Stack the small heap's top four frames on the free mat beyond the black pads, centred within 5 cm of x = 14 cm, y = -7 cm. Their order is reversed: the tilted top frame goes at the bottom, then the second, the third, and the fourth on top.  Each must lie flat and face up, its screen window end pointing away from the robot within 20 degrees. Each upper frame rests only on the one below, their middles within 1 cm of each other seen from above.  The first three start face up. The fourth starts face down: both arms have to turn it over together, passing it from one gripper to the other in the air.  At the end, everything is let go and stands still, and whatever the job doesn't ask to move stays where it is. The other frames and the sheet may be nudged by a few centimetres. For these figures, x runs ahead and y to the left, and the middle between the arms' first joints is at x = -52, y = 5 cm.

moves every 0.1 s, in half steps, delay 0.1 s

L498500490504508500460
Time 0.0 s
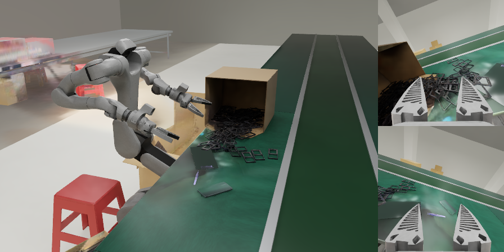C520 R486659633589535470480472406119e340623708 L529660755589536471460529413119e413598850

L493500481510518498460
L489508468518530500469
L488510459523540498494e496474503
L488514450529550498500e501478503
L494516455535554497500
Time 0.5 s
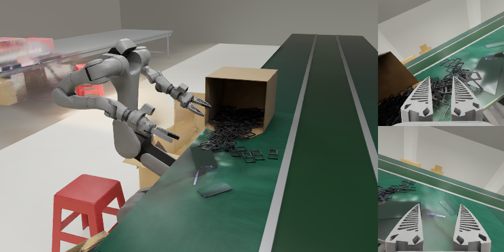C520 R486659633589535470480472406119e340623708 L528660746578541452437543435069e417592851

L496516452536558495500
L494520451535560497500e558496508
L497518450535562497500e567510503
L510506456532562493500
L511506454532562493500
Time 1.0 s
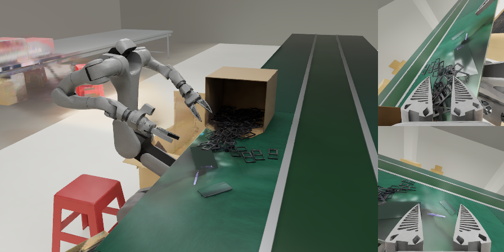C520 R486659633589535470480472406119e340623708 L527665734547557433418557491069e433588851

L505512456534562494500
L504514458535562492500e628484468
L508514460535562492500e630474453
L516504461533564491500
L516506466533562491500
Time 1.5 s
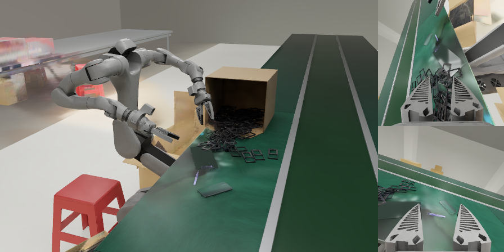C520 R486659633589535470480472406119e340623708 L526671725511577437432552551069e460585845

L520490476519538491500
L530482470526548488500e606588457
L537480460534568485500e649624424
L536484446543588483500e696568389
L533486425551610482500e742492342
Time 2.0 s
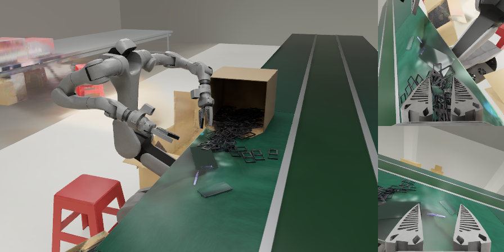C520 R486659633589535470480472406119e340623708 L526678727500583445441544567069e475590838

L532488418561628478500e771420292
L535492426572646474500e784348236
L537494445581654469500e775308203
L545498470589660462500e754272171
L554500499591656457500e720256168
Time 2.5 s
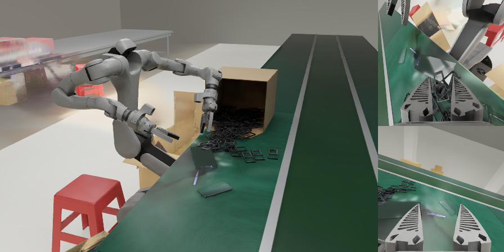C520 R486659633589535470480472406119e340623708 L522681712480583449462541583069e494596824

L569500532594648451500e681246172
L586500567589630447500e639248201
L608494595584608444500e591264242
L623480604569580448500e548298304
L623464587547550456500e516350373
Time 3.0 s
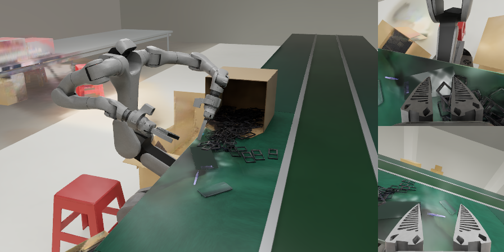C520 R486659633589535470480472406119e340623708 L519687711472595491520515597069e515580795

L587454536522522473500e497414441
L532474502504506491500
L504496500
hold
hold
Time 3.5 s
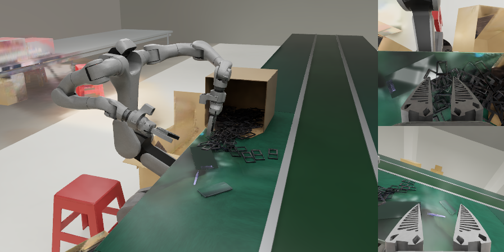C520 R486659633589535470480472406119e340623708 L530681716483599503530503595069e517566782

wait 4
L491514505
L482530509
L485548508499500497500
L489556504e501498487
L495550502e502492472
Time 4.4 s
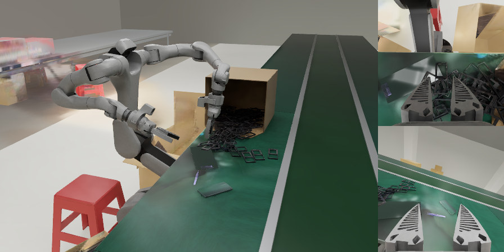C520 R486659633589535470480472406119e340623708 L527688718483598503531503595069e517567783

L511530492
L512522493
L506522496
L505518498e499490475
L503514499e498482472
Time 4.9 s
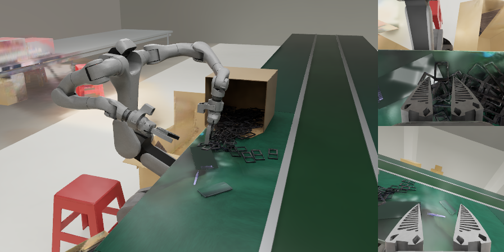C520 R486659633589535470480472406119e340623708 L528697718483598503530502595069e517567778

L506496492
L503496493
L500498496
hold
hold
L499500497500502500473
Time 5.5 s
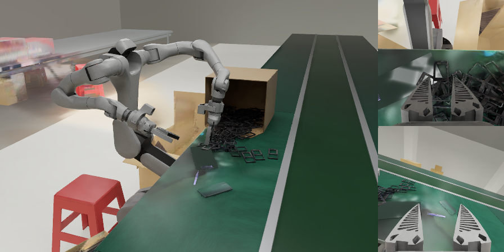C520 R486659633589535470480472406119e340623708 L529696717484599503531502595069e517565776

L498500499500502500473
L500500500500500500490
L500500500500500500494
L500500500500500500494
L500500500500500500494
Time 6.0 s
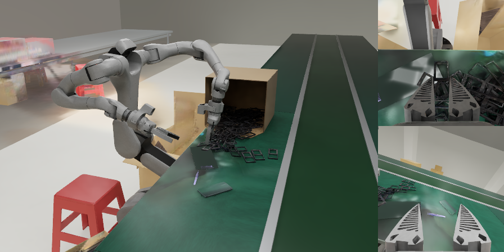C520 R486659633589535470480472406119e340623708 L528696717484599503531503595049e517564776

L500488500500500500504
L500476500
L502452501
L502432501
L503454499e490460498
L503482499e493476492
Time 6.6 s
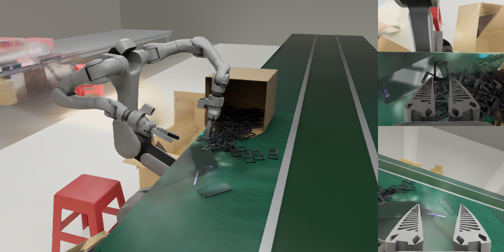C520 R486659633589535470480472406119e340623708 L528687717483599503531503595049e516560777

L501494498
hold
hold
hold
L502498492502490501500
L504496482501480503500
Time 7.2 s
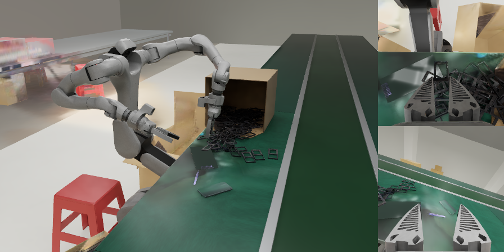C520 R486659633589535470480472406119e340623708 L528686716483598502529503596049e515557775

L518496471501464503500
L522496462503450504500e496490471
L527498451505438504500e496490467
L537492436501430503500
L536496437500426504500
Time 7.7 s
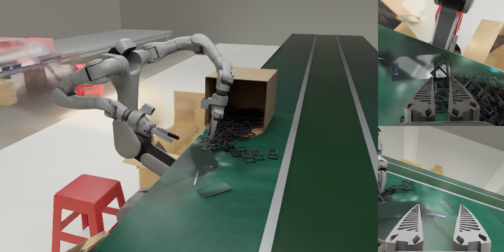C520 R486659633589535470480472406119e340623708 L532684704479597494483502598049e515556771

L533500438499426506500
L532504438499426506500
L531506439497426505500
L530506441497426505500
L526508444497426507500
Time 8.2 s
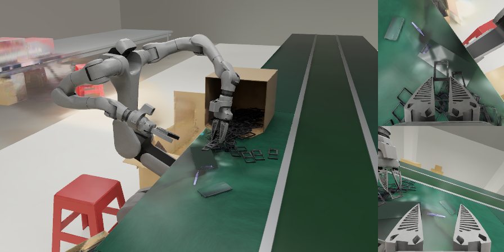C520 R486659633589535470480472406119e340623708 L539683688481596478429502571049e515557768

L525510443496428505500
L524514445496428505500
L523516447496428505500e512544497
L524520449496428503500e513558495
L521532461498426504500
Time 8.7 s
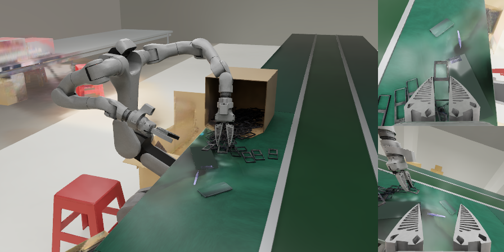C520 R486659633589535470480472406119e340623708 L548683668500593462400502505049e516564766

L520534458498428504500
L520532452496426503500
L520534448495422502500e502580463
L523536442494418499500e495586449
L523538438494412499500e486584431
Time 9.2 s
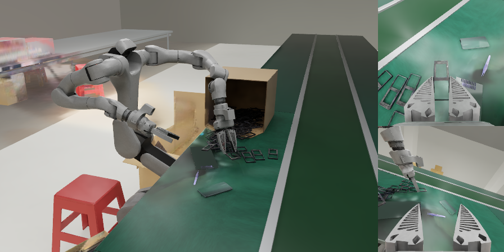C520 R486659633589535470480472406119e340623708 L554686655523590463414501449049e516578759

L517542446496418500500e478570421
L510542451496428498500e468552412
L502532459496452498500
L500526467498468499500
L501522478500484500500
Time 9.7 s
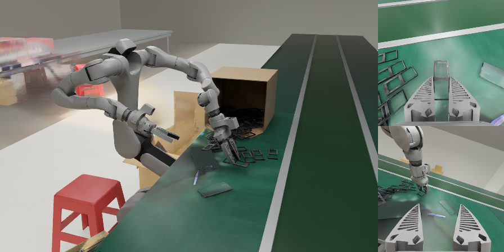C520 R486659633589535470480472406119e340623708 L558695645540589479453500412049e511588743

L508508479
L505506489e492484483
L504502497e497484492
L507490494
L502496496
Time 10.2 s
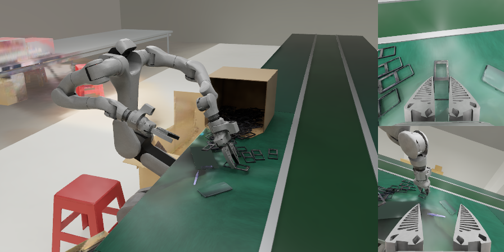C520 R486659633589535470480472406119e340623708 L559697643541589479455501411049e508587737

L500498496
hold
hold
hold
hold
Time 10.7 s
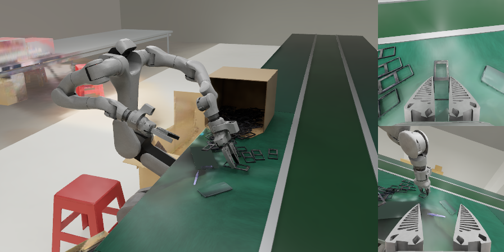C520 R486659633589535470480472406119e340623708 L559696643541589479455500411049e508587737

hold
L500510500
L500522500
L501526503
L500522504
L501516503e495484491
L501512503e496478489
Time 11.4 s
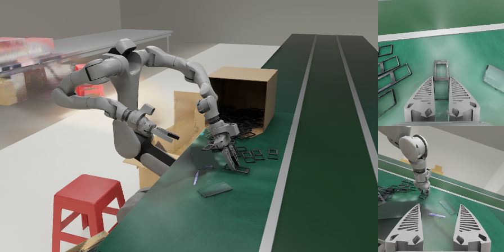C520 R486659633589535470480472406119e340623708 L559701643541589479455500411049e508588736

L506494496
L503496499
hold
hold
hold
L499502502497500501521
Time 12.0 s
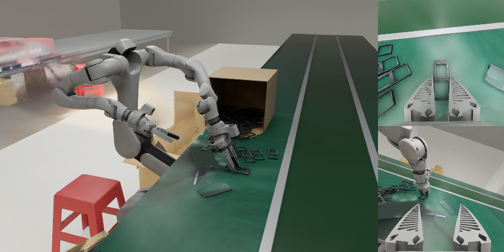C520 R486659633589535470480472406119e340623708 L559701643541589479455500411049e507586735

L499502502497500501521
L501500503500500500513
hold
hold
hold
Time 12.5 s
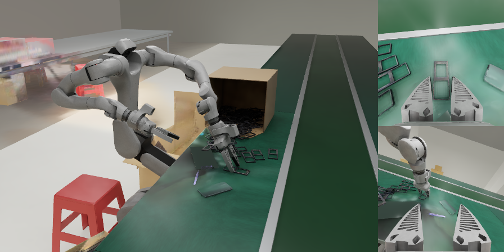C520 R486659633589535470480472406119e340623708 L559701643541589478455499411067e507586736

hold
L497488501
L496474500
L490462511500508500500
L488456525502518501500
L483458550506538501500e530426563
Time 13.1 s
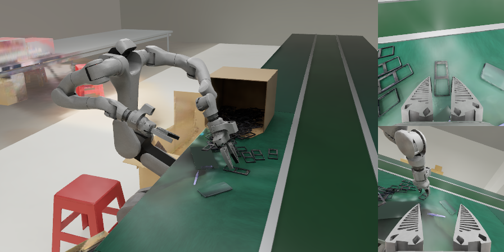C520 R486659633589535470480472406119e340623708 L557695646540589477449500414067e510580742

L478460565508554502500e528416577
L478458580510564498500
L478466589509568495500
L471478595510568498500
L473480595511566496500
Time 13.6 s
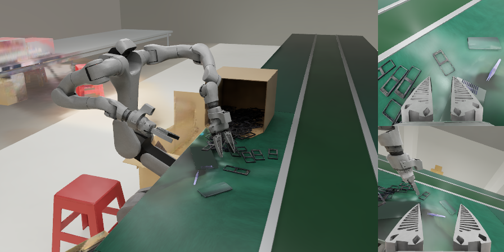C520 R486659633589535470480472406119e340623708 L549689665524591466410507456067e515566762

L471484595510564494500e502476598
L468486591507566494500e500484599
L464494596509566495500
L466492597508566493500
L467484584502566492500
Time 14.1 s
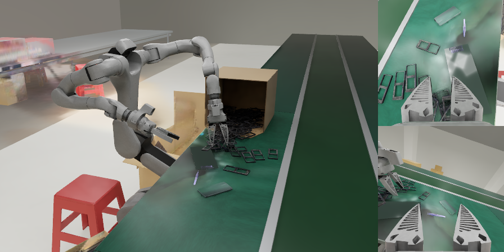C520 R486659633589535470480472406119e340623708 L541688687509593465402514511067e515559782

L466484581502568492500e474490594
L469484570500560491500e474500583
L468494567499550493500
L477492549498540495500
L484490534497532496500
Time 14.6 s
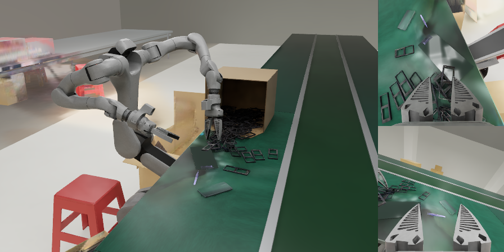C520 R486659633589535470480472406119e340623708 L533687708497594465424520562067e509557801

L489494524499522497500
L494496517499514497500
L500496509499506497500
hold
hold
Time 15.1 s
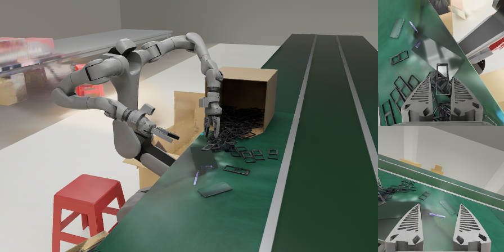C520 R486659633589535470480472406119e340623708 L532686711495593465432522570067e507557806

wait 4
L495522496
L494542490
L495548491
L499546493
L502536496
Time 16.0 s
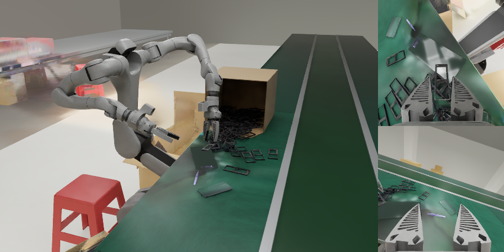C520 R486659633589535470480472406119e340623708 L531692710495593465432523570067e509560803

L502528496
L504518497
L504512497e504514502
L504504497
L501506503
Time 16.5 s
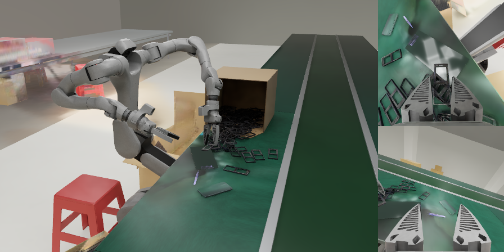C520 R486659633589535470480472406119e340623708 L531697709495593465432523570067e511563801

L504504502
L504502500
L504500500
hold
hold
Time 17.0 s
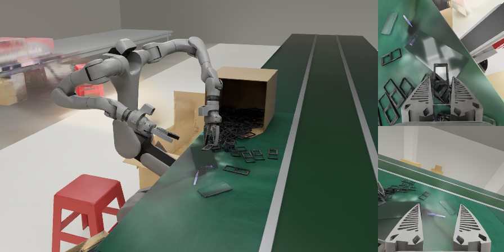C520 R486659633589535470480472406119e340623708 L531697709495593465432522570067e511563802

hold
L502500501500500500475
L502500501500500500475
L500500500500500500490
L498500499499500502493
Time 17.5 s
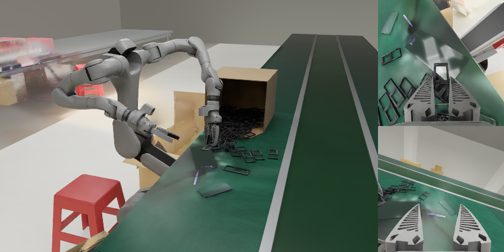C520 R486659633589535470480472406119e340623708 L532697709495593465432522570049e511563802

L498500499499500502493
L498500499500500500493
L498488499
L500476500
L496450494
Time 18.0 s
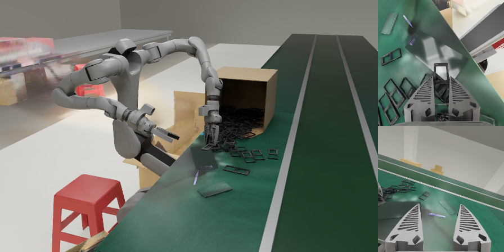C520 R486659633589535470480472406119e340623708 L532696710495594465432522570049e510562802

L489430486
L494452489
L500482496
hold
hold
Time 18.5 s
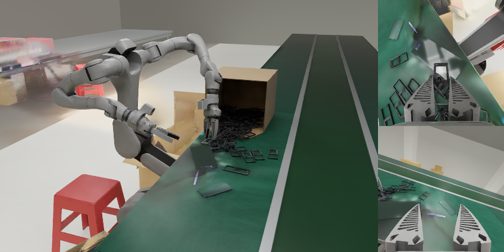C520 R486659633589535470480472406119e340623708 L530687708495593465432523570049e509558804

hold
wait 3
L504496491499490502490
L509492482500480504490
L517490464500466504504
L522494453499454506500
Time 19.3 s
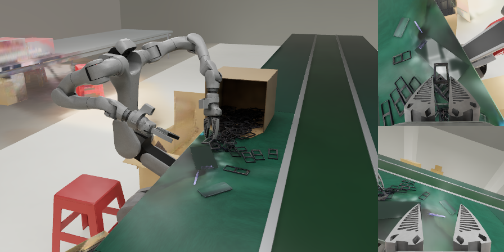C520 R486659633589535470480472406119e340623708 L532685704497593463422521559049e510558801

L525502441500442509500
L531508435499434511500
L533516434499432511490e533554440
L531522435499430511490e531570439
L524538440499430513504
